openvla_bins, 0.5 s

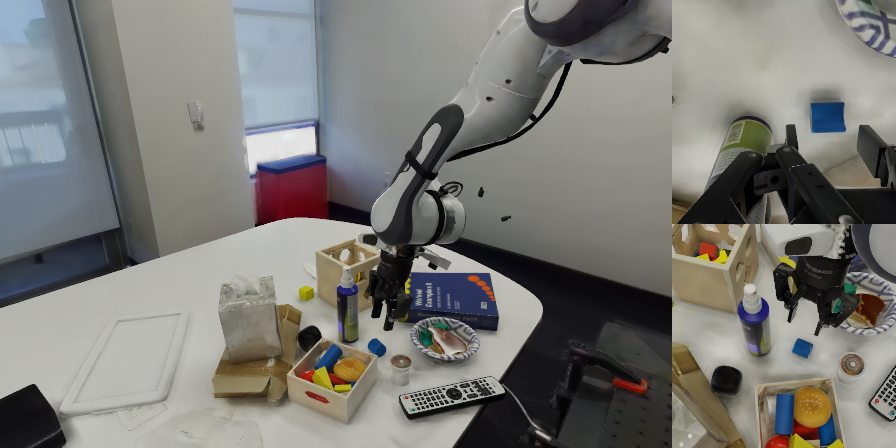R 103 214 921, -17 94 29, 42 34 -84, 49. Camera 610, -3 -93 -36

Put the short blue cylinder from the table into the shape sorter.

128 135 129 127 129 129 142
